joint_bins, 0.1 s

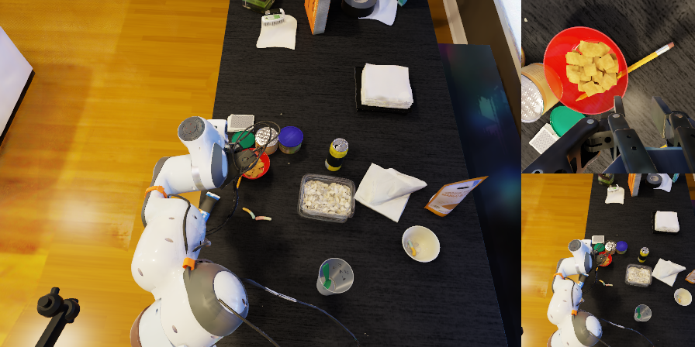R joints 65 62 -43 -79 31 136 -35, 666 381 114, 26 -13 -96, -80 53 -29, 31. Camera 170 128 1137, 43 13 -89, 29 -96 0

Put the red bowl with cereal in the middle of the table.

128 128 128 127 129 129 127 91
